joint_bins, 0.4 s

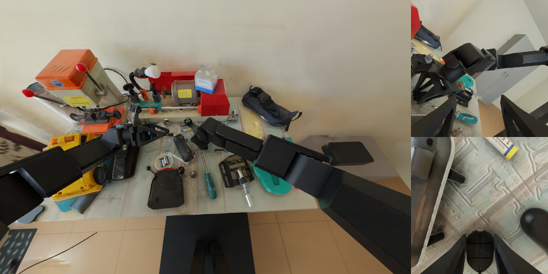R joints -35 10 69 -78 -37 -10 70, 503 44 32, 15 20 -97, 78 -63 -1, 33. L joints 27 -45 -60 66 117 -73 -42, 459 173 192, 0 -99 11, -67 8 74, 56. Torso joints 20. Base. Camera 216 25 594, 49 -1 -87, 0 -100 1

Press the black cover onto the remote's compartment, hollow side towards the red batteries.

128 142 116 100 114 125 131 72 128 128 128 128 128 128 128 143 128 128 128 128
